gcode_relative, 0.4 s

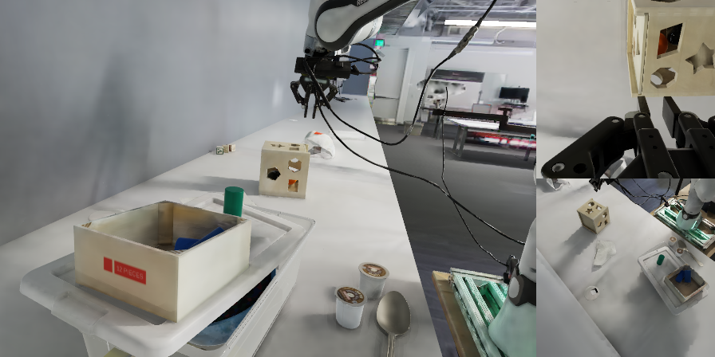R 499 -382 248, 9 -32 -94, 98 20 3, 20. Camera 354 611 341, 24 -93 -29, -96 -27 7

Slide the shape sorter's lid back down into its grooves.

M2
